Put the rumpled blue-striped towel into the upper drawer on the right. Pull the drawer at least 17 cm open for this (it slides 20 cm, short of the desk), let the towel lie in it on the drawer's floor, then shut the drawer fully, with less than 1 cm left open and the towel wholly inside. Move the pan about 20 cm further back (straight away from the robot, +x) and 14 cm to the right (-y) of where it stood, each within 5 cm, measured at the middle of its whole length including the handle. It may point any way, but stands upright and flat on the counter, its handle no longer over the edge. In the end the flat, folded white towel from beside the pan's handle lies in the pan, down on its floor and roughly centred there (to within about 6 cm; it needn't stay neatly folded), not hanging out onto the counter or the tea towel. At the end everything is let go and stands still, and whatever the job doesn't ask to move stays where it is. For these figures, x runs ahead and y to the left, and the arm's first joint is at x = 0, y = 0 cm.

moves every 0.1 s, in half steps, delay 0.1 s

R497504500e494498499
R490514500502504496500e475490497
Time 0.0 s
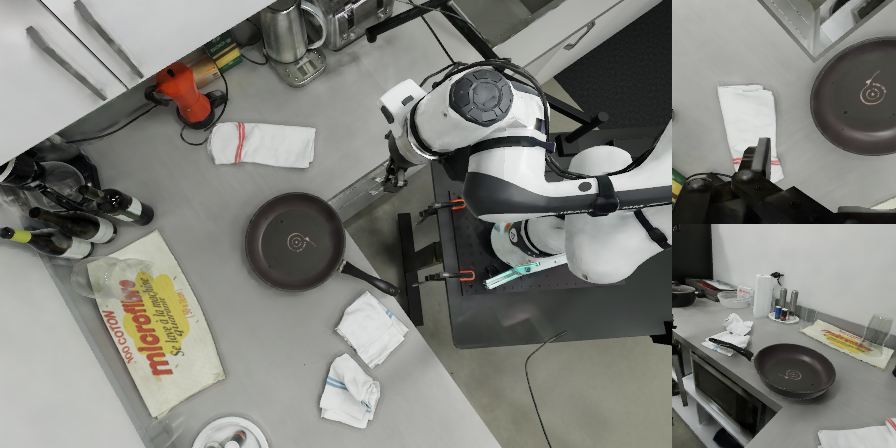C579 R526688316479597514485511402089e655599284

R478532497503508490500e445482495
R462554494505512486500e408472493
R445578492505516481500e367466492
R433606486506518478500e329466496
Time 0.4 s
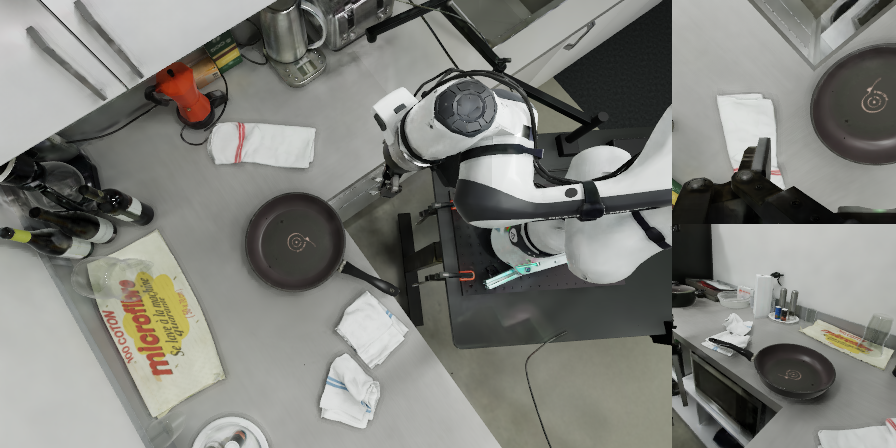C579 R526692315483597514484512402089e651598284

R426634477503520475500e301474506
R424660461498522471500e280490517
R426682444494522469500e268508532
R431696425488524471500e265530544
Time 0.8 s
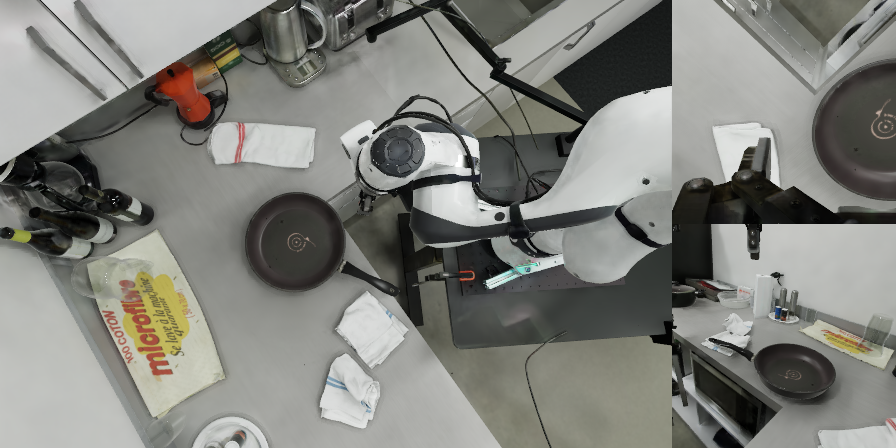C579 R519708310496598517477516404089e629593283

R439704406482524474500e272552556
R452702390477524474500e287572565
R462690377473526475500e307586572
R471670373470526478500e333594575
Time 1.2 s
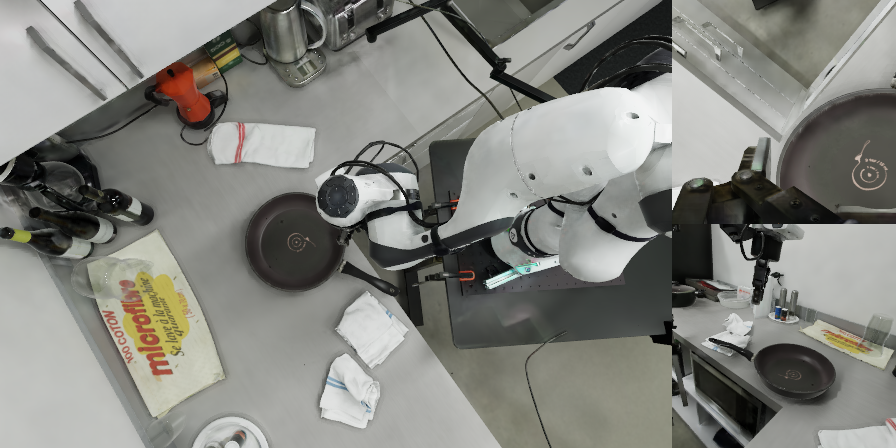C579 R513737296512599511470514406089e598598289

R477644373471526482500e361596573
R480616384473524485500e391590565
R483584404477522490500e418576554
R484554434484518492500e447554539
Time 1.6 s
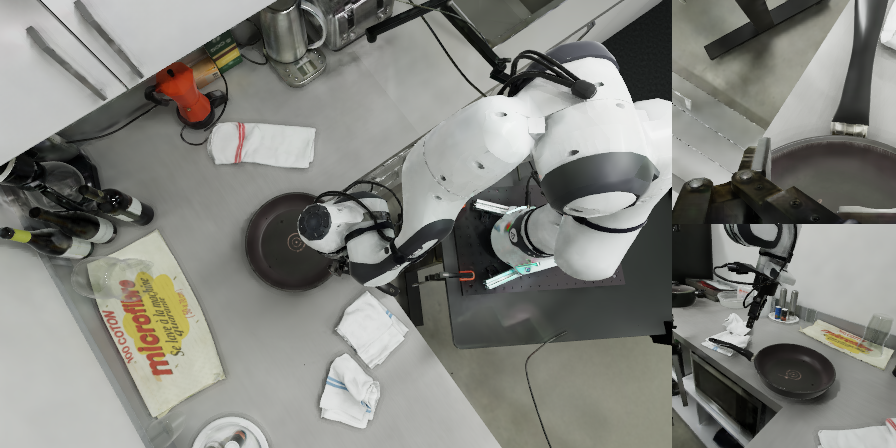C579 R513760277524597496461505408089e576610298

R484528467490512497500e471532528
R486508485494508499500
R489498496498506501500
R492496499
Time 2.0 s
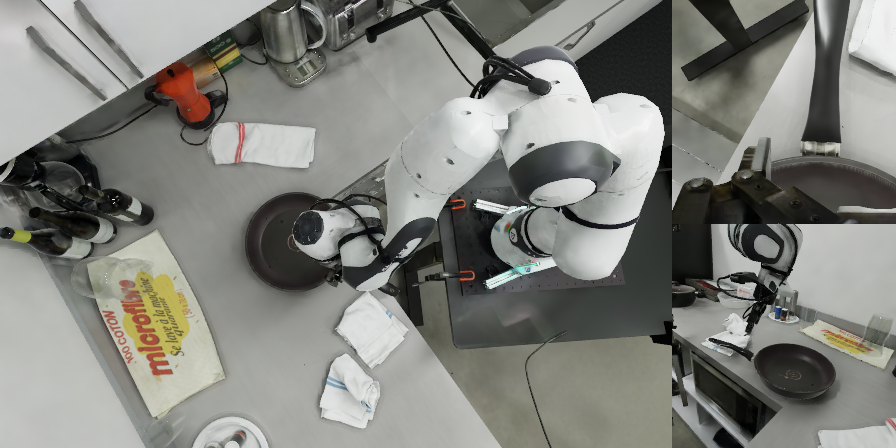C579 R512768269527596488456501410089e569617302

R494496499
R494496499
R496496501
hold
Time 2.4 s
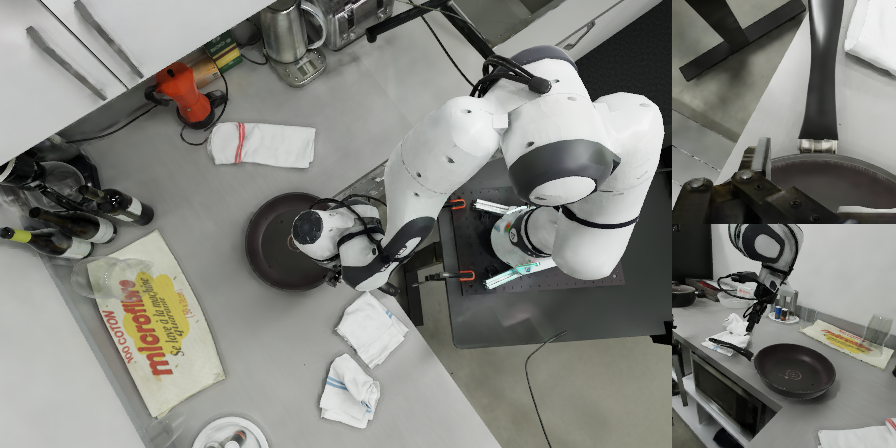C579 R511767269526596487455500411089e569617302

hold
hold
hold
hold
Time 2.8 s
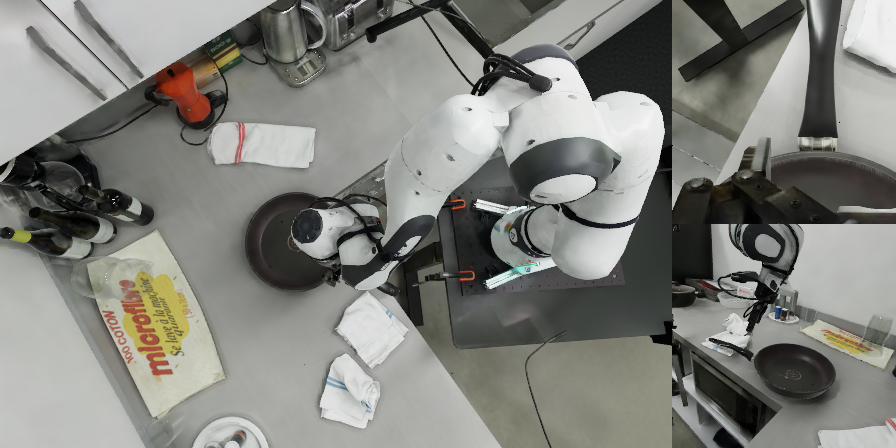C579 R510767269526596487454500411089e570617303

hold
R509530495500500500488
R518560491500500500488
R529594485500500500476
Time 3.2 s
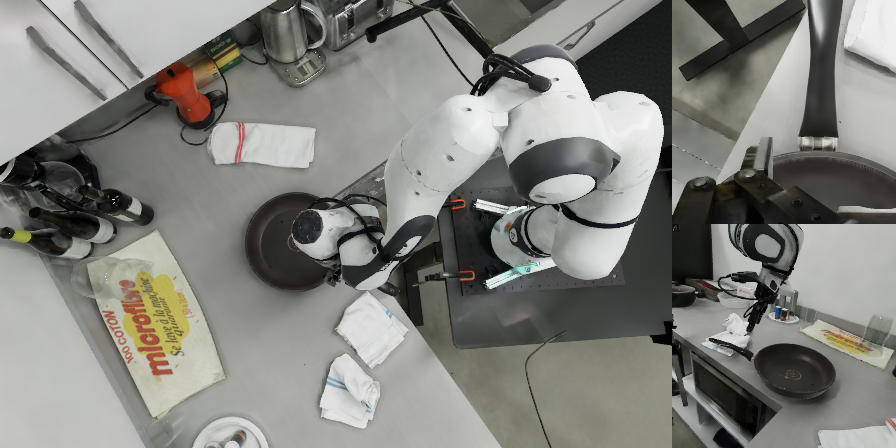C579 R511768269526596487454500411081e569618303

R536616482499500498486
R538616483499500498481
R533604484502500499492
R523586490503498500492
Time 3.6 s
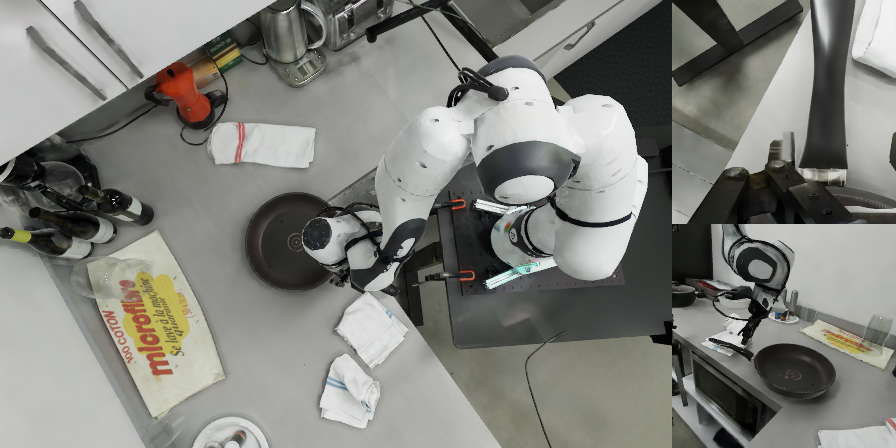C579 R515781267526596486454499411062e563625305

R515572493
R504548499
R500528503
R495514507503500500460
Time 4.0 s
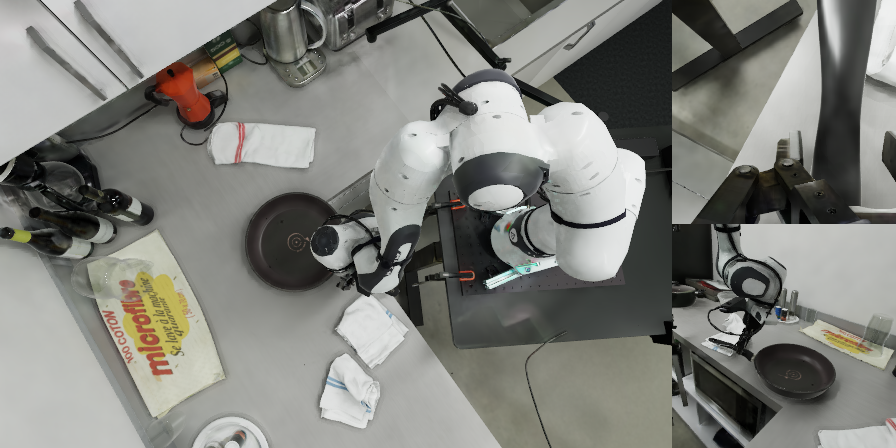C579 R519792264526595485454499411054e557632304

R495508509504500502460
R496506508504500502460
R499506508503500500460
R499504506503498500470
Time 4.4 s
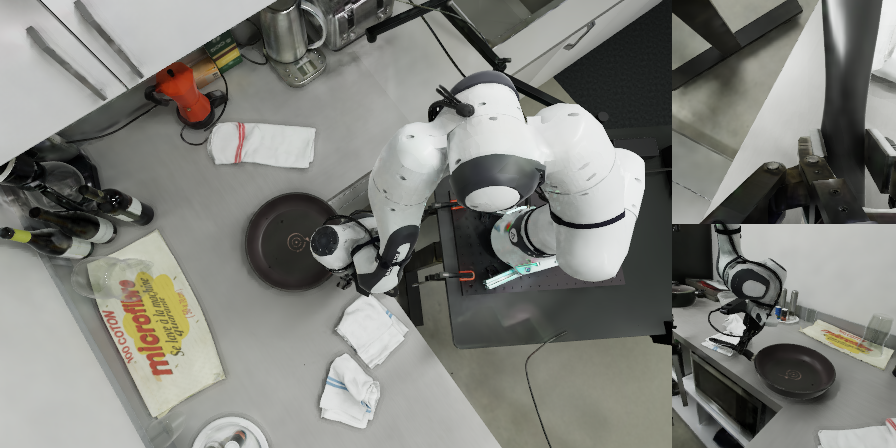C579 R518793264526595485454499411031e557633304

R499504506503498500470
R499504506503498500470
R499504506
R499504506
R499504506
R499504506
R499504506
R499504506
R499504506
R499504506
R499504506
R499504506
R499504506
R499504506
R499504506
R499504506
R499504506
R499504506
R499504506
R472504517503502500490
R447502526503506500490
R416502538503508500490
R396500546502512499490
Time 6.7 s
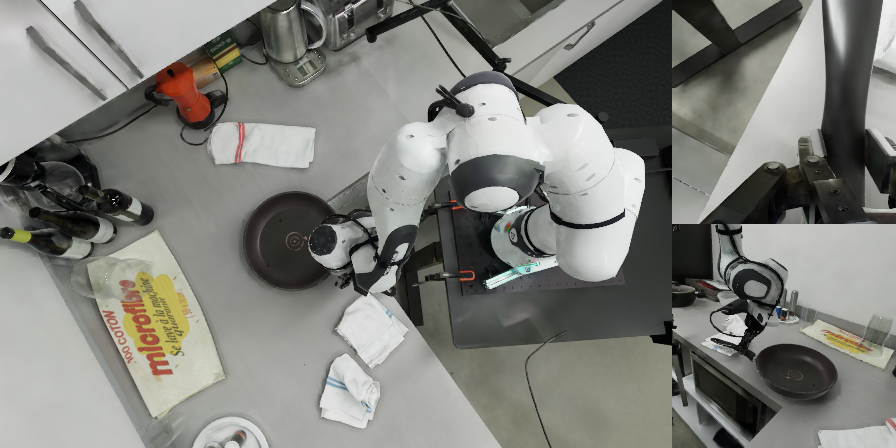C579 R517793265525596485454499411030e557634304

R386500546500514497490
R385500544499514496490
R386500543498514497490
R388502542496512495490
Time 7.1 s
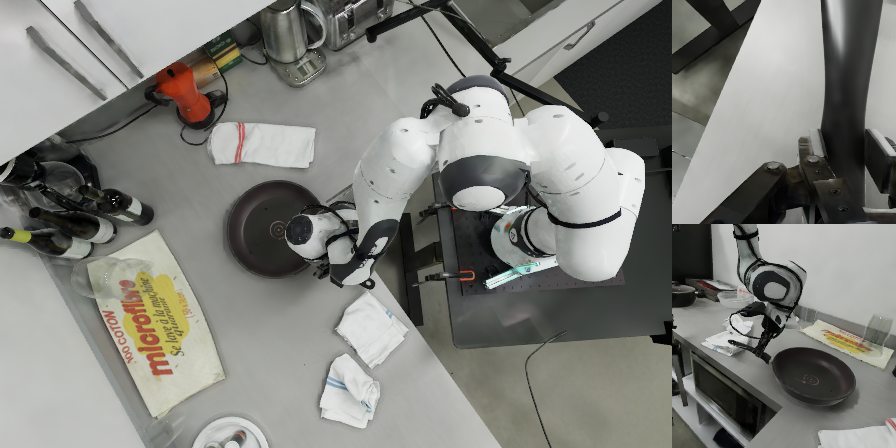C579 R500793272523596486448501415030e554639305

R390502541495512497490
R388502539495512497490
R388502539495510497490
R386502539495510497490
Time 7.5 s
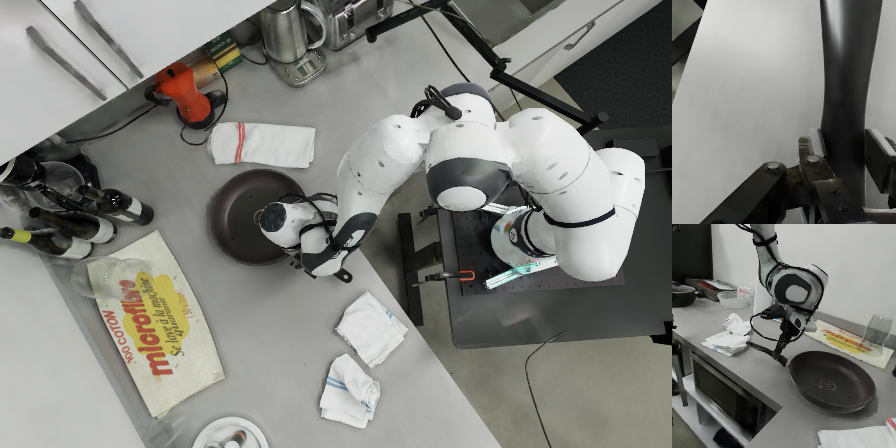C579 R486793278522596486442501418030e552645306

R395504534495510497490
R401506529493508498490
R431506516493504498490
R458506505493500498490
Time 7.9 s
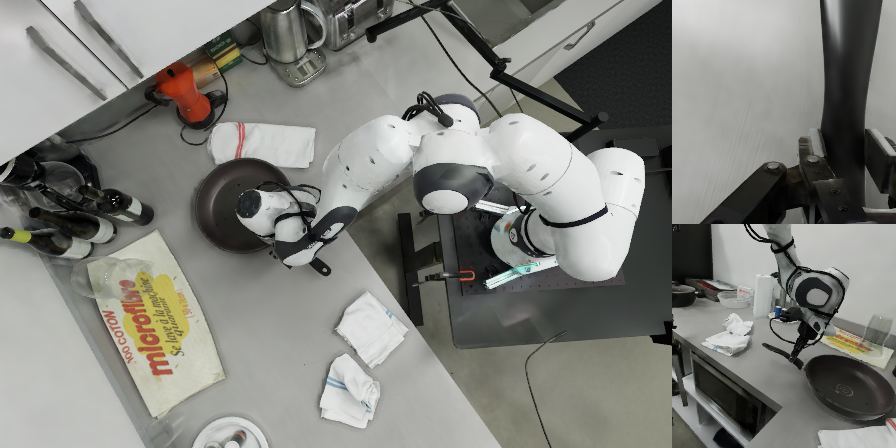C579 R471793285522596484437501423030e549654307

R479506496493498498530
R500500500500500500530
R500500500500500500530
R504500499500500500522
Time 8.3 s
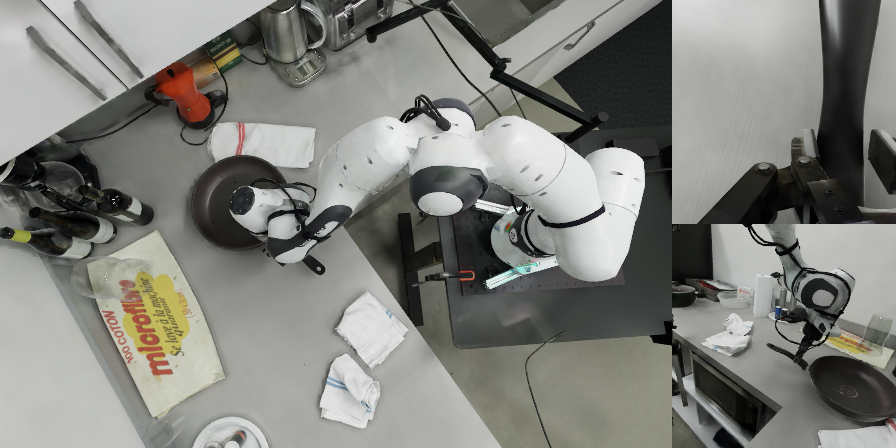C579 R467793286521596484436501423043e548657307

R504500499500500500512
R504500499
R504500499
R504500499
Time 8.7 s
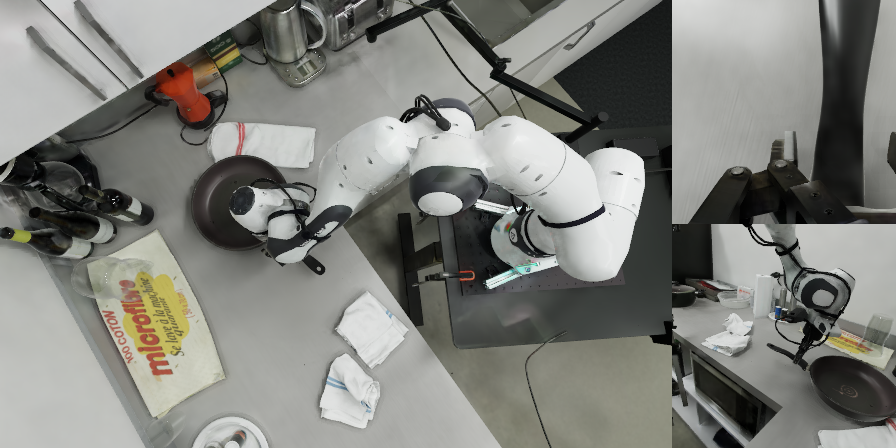C579 R467793286521597484436501423060e548656307

R504500499
R498466504
R490434510
R498390527508500497500
R514354540516500495500
R576374562539502488494
R638410580562502482494
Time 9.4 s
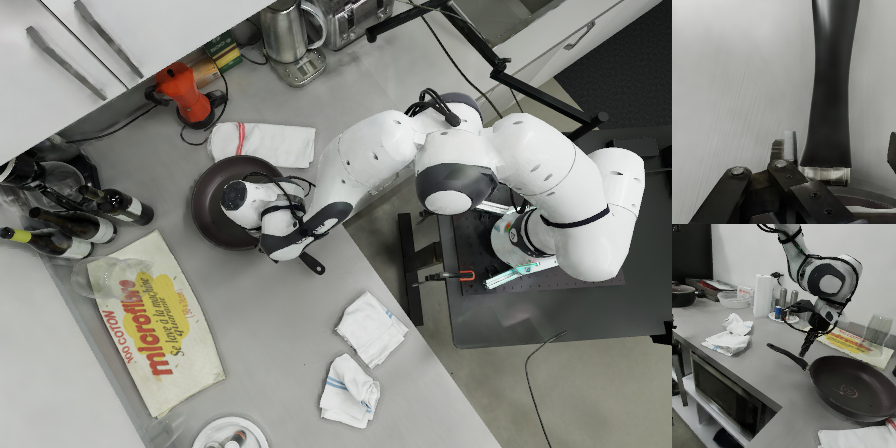C579 R464781290519597488435504424059e550650305

R690454590580502478491
R714480589587502478500
R719486588591502480491
R716486588590504483495
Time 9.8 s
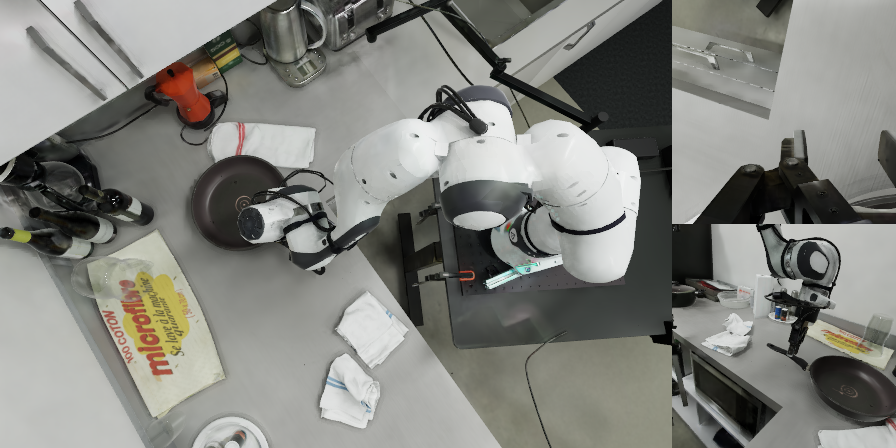C579 R486777303528593525436538433049e554635297

R705486591589504484491
R695490591586502483500
R672510594576500486493
R651530595567500488500
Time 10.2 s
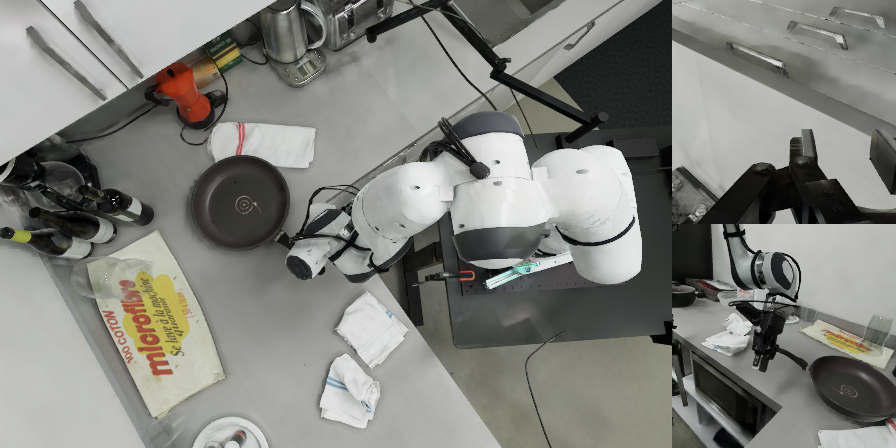C579 R512778314535573559440566455040e556631285

R619562597552498492500
R596586597541496494500
R569604591529496495500
R548616584519494498500
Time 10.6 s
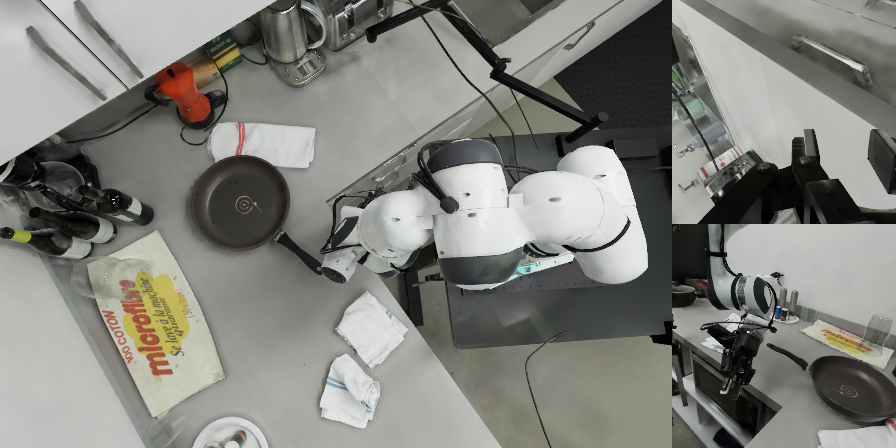C579 R535787330538549578443579478038e551641278

R526626579512492499500
R516630576508492501500
R509620567507492499500
R507610558506494501500
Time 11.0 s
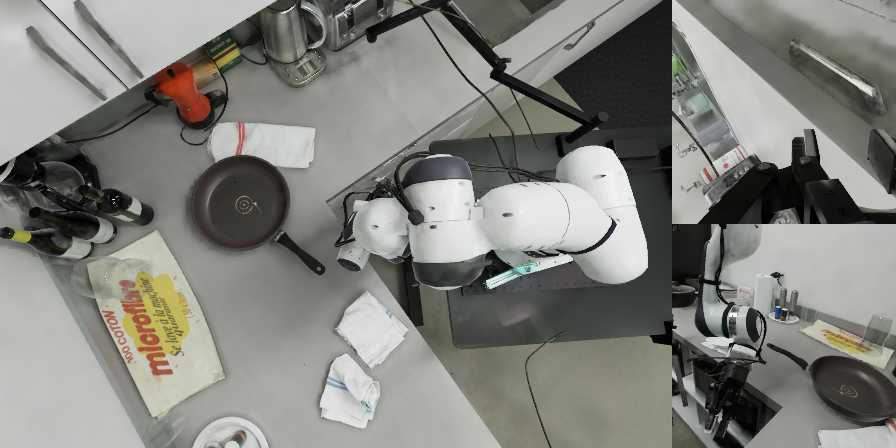C579 R542801341536544582444580481038e546656278

R500578538
R494548522
R489526509
R488512504
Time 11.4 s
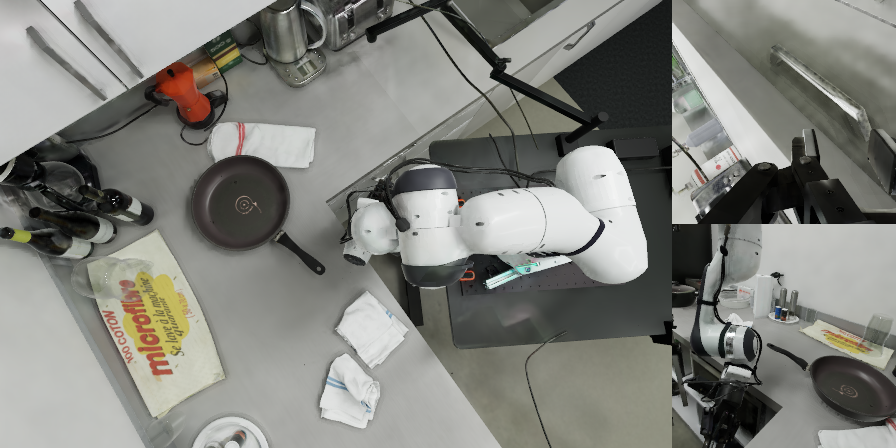C579 R544814347533542585444581482038e543669278

R490508503
R494508502
R497508502
R501506502
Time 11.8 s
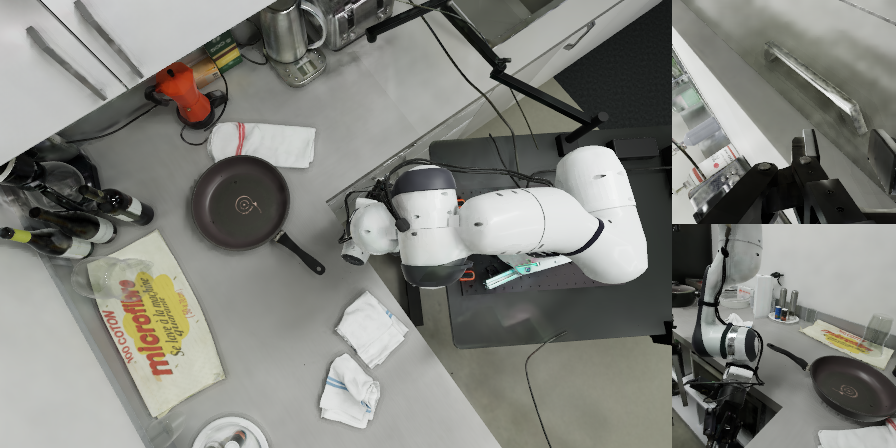C579 R543814348533542585443580482038e543670279

R503506500
R503504498
R502504496
R499502496
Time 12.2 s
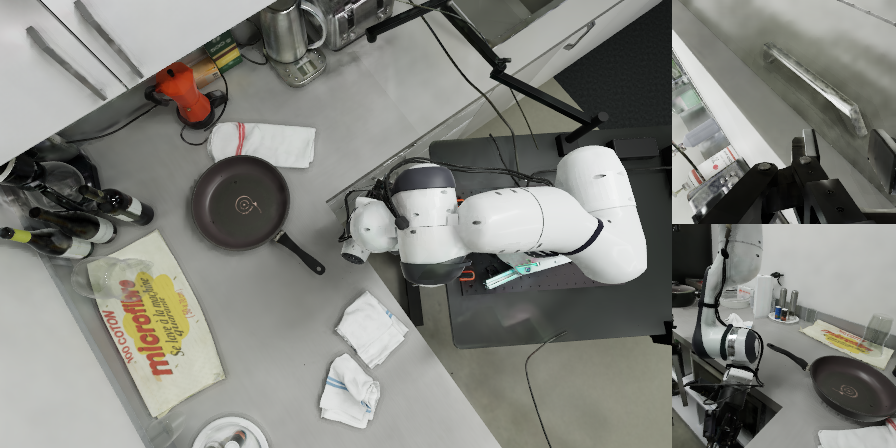C579 R543815348533542584443580482038e543671279

hold
hold
hold
hold
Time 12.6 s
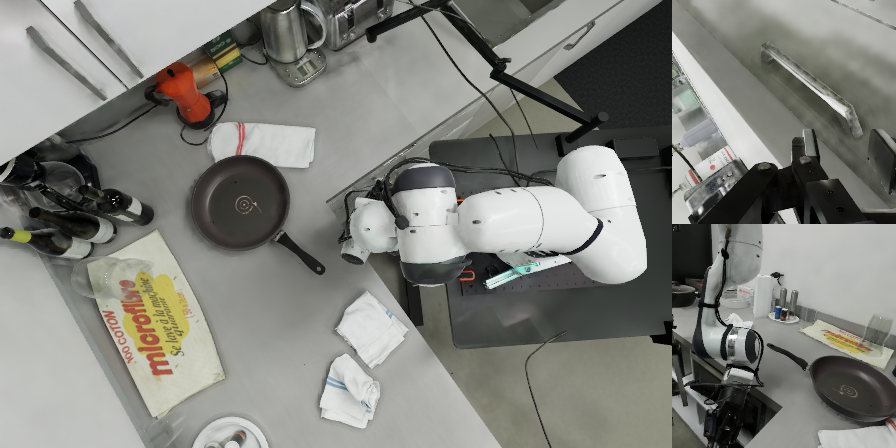C579 R543815348533543584444581481038e543671279

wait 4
R504512518503496500500
R506526533506492501500
R508540549507490502500
R510550561509488505500
R508552562509488505505
R506550559508488507505
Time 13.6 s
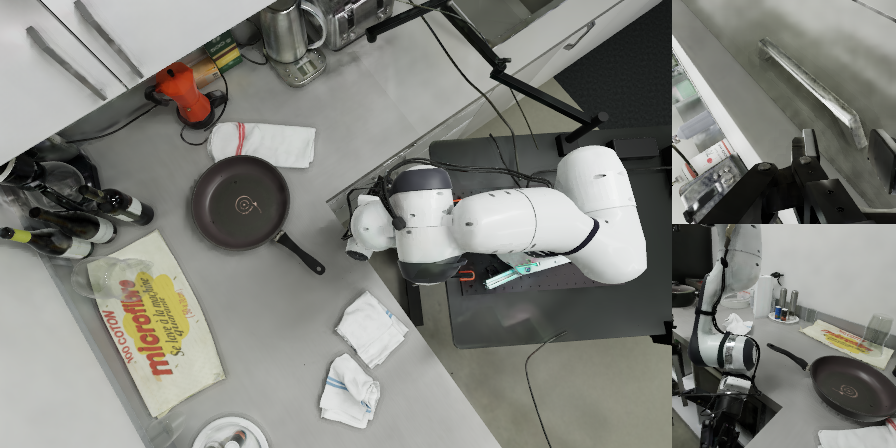C579 R545819354530540587446582481038e543676280

R502542554508490507500
R500534548506492508500
R497526545506492508500
R498522542505492509500
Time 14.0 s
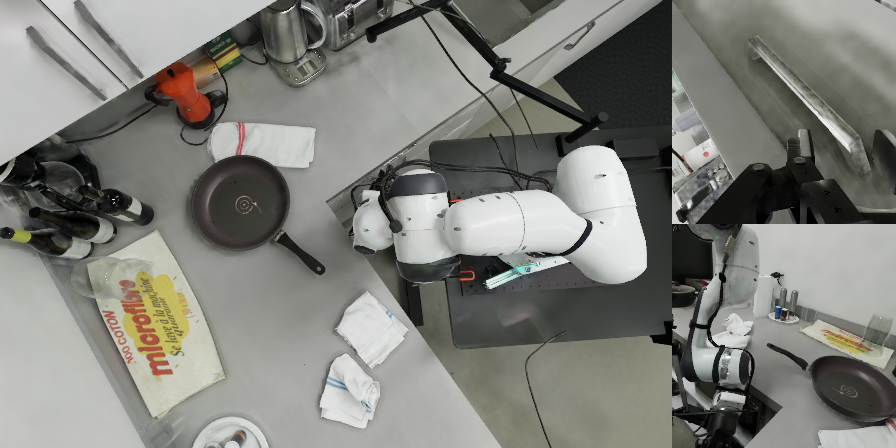C579 R547825361526537589446582482043e544684281

R496516531503494508500
R495510519501496507500e501512507
R491506512501498507500e501506507
R491504507499498506500
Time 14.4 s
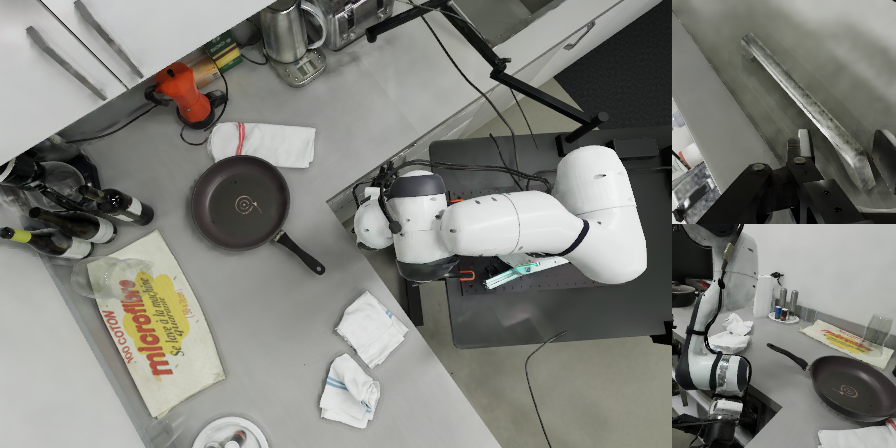C579 R548827365524536590446582482043e544687282

R492502503
R494502502
R496502501501500504460
R498502501500500503460
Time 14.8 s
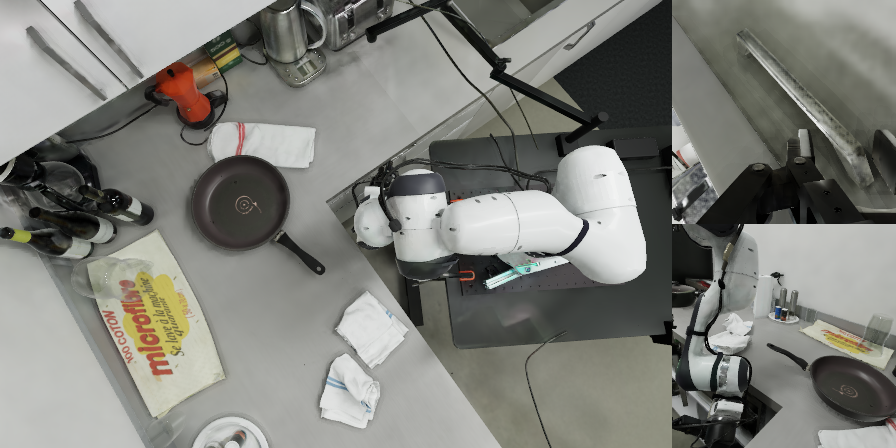C579 R547827365523536590445581481041e544688283

R498500501500500503460
R502498503501500502471
R504494505503500500476
R504494505503502500476
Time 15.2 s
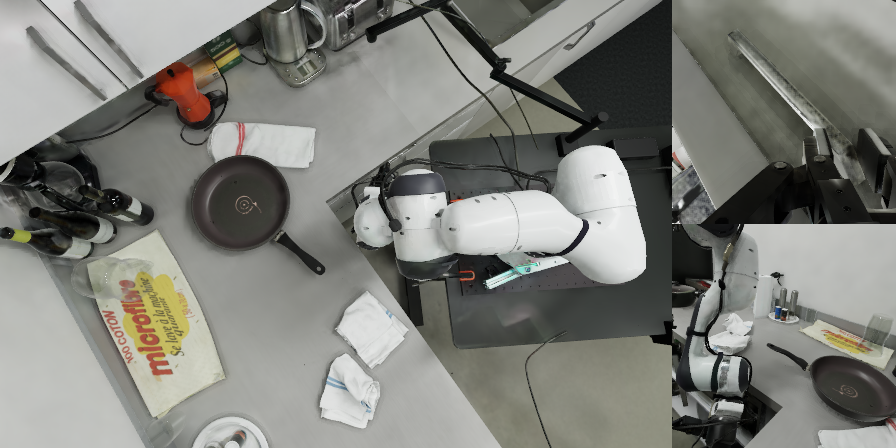C579 R546828365522538590444581480024e544688283

R504494505503502500476
R504494505
R504494505
R504494505
R504494505
R504494505
R504494505
R504494505
R504494505
R504494505
R504494505
R504494505
R504494505
R504494505
R504494505
R504494505
R504494505
R504494505
R510494497
R516494488500504500490
R529494472493516498490
R540494456485526494490
R552494439477538490490
R562494426470544488490
R568494419466546486490
R573494415463546486479
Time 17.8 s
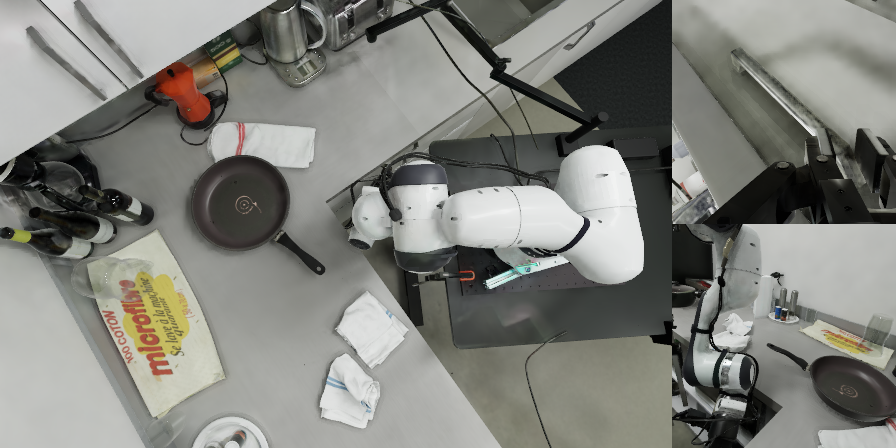C579 R549828361535542584442580483021e544684287

R578494408466536486479
R583494402473528488480
R588494398479520489481
R591494393481514489481
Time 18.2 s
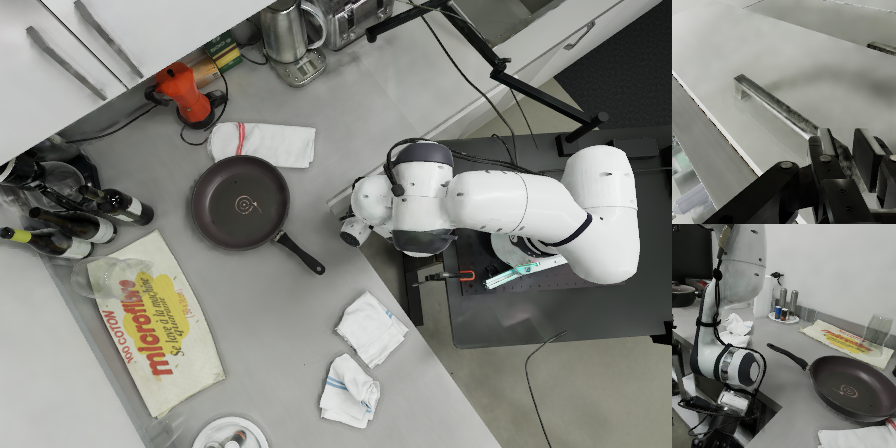C579 R554828352548550572442580484019e543679293

R593494392485512491490
R593494392487510493490
R593494394487510493490
R591494396488510494490
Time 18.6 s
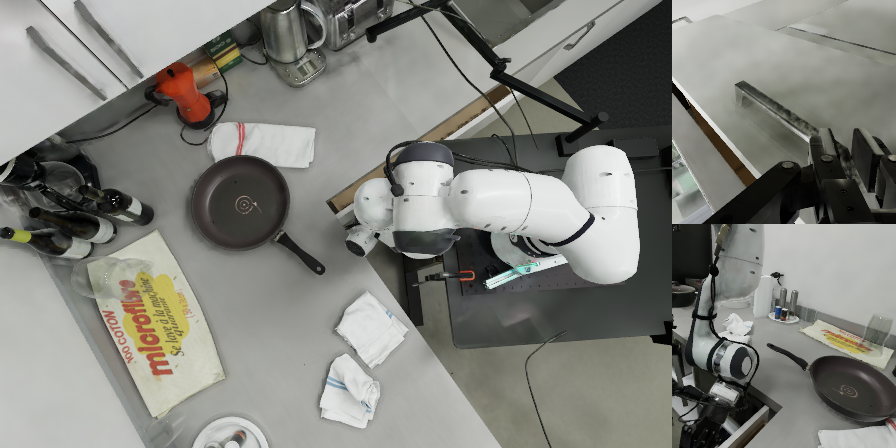C579 R562828341552551568443580483018e543676292

R588494401488510494490
R586494405488510494490
R570494427491508495490
R555494450492506496490
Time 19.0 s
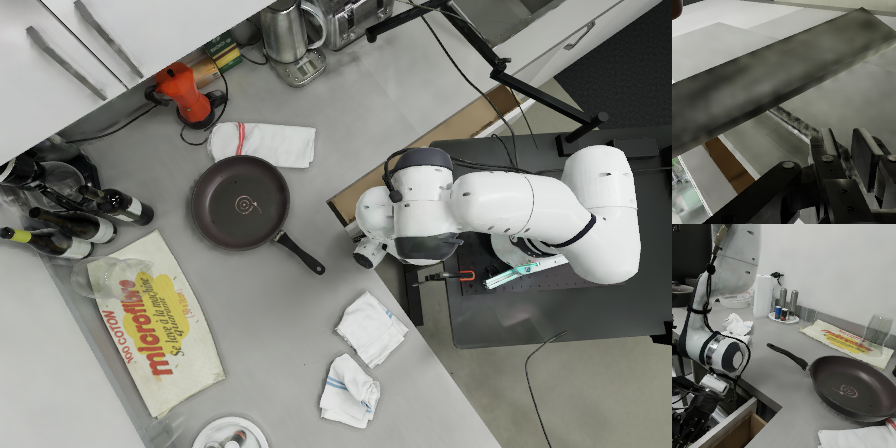C579 R570828330554552566443580483017e543675289

R543494467492504496490
R532494480492504496490
R529494485492504496490
R530494487492504496490
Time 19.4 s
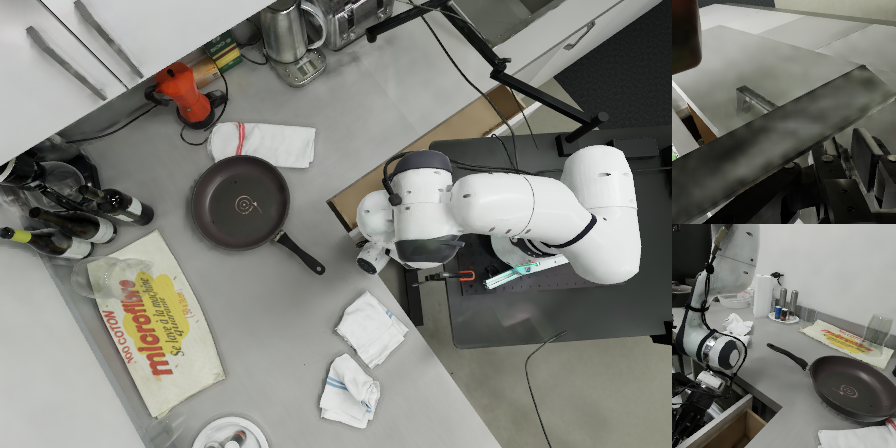C579 R572828327555552566443581483017e543675288

R530494487492504496490
R530494487492504496490
R529494485492504496490
R529494485492504496490
R530494487492504496490
R530494487492504496490
R530494487492504496490
R529494485492504496490
R522494498492504496490
R513494510492504496490
R513494510492504496521
R513494510492504496521
R513494510492504496521
R506496501490500497512
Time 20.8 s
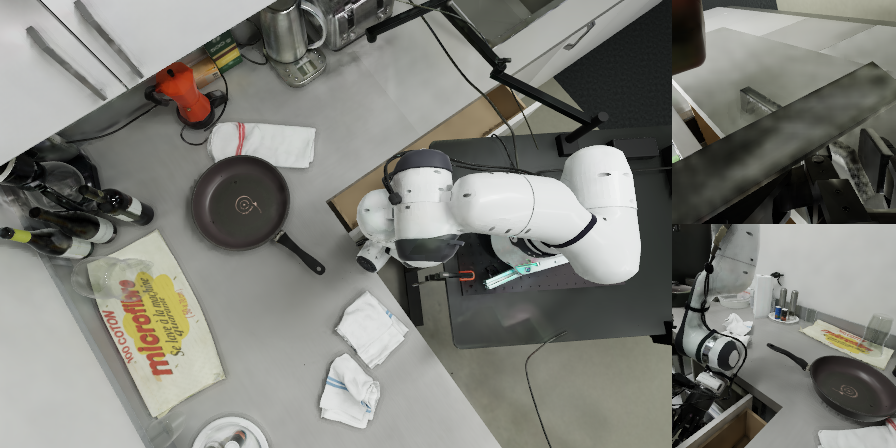C579 R573828328556552565443581484026e543675288

R498498491490498497500
R495498487492496499500
R493498485
R492498486
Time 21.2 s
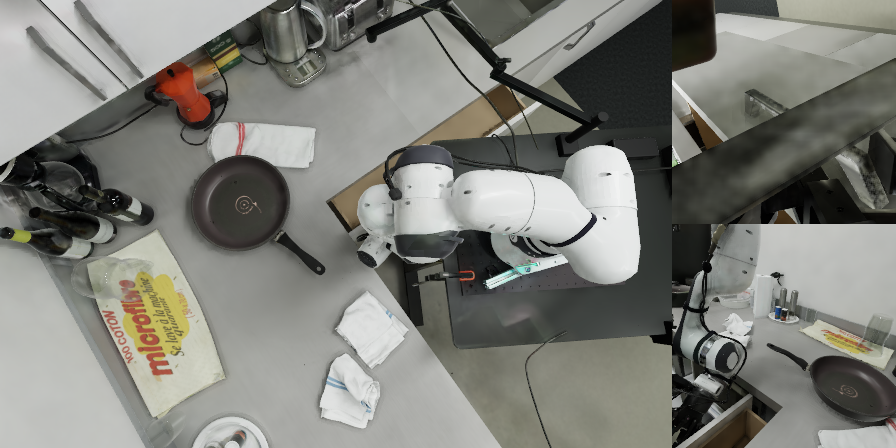C579 R575828329557553563444581483038e543674290

R491500489
R493500491
R495502494
R496504495
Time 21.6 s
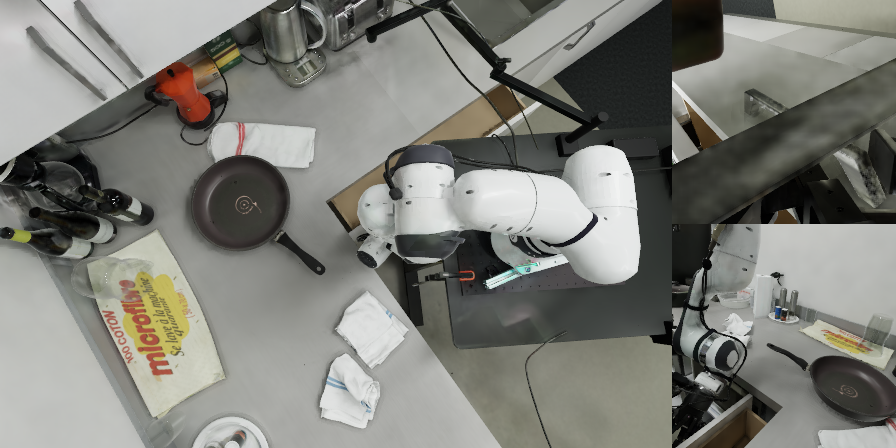C579 R574827328557554563444581481038e543673290

R480490485
R463476473
R445460462
R432444459501502502500
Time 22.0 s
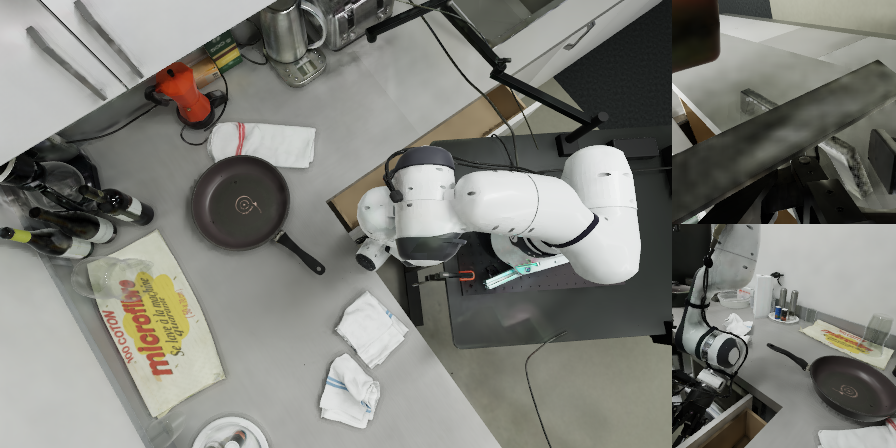C579 R571826325556555562444580480038e543671289

R424424455493502508500
R420408453485504514500
R421388450476508524500
R422376446465512533500
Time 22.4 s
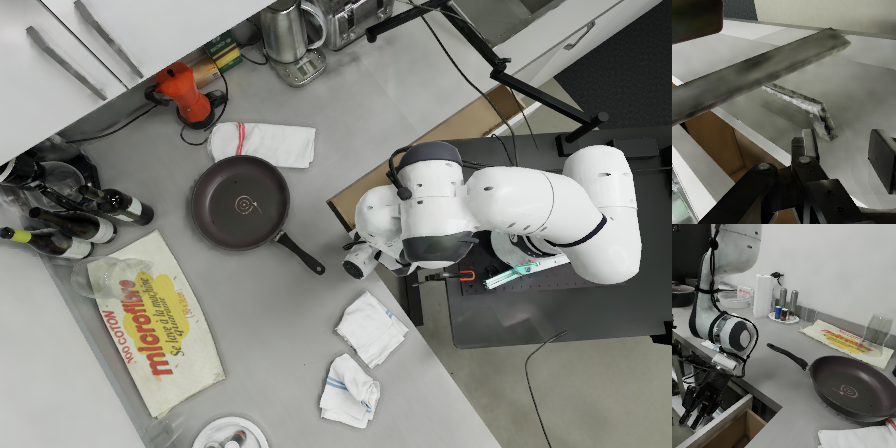C579 R559817317553560559439576477038e545660288

R425368437457512536500
R431360432456510535500
R436358415456506532500
R437358400459502529500
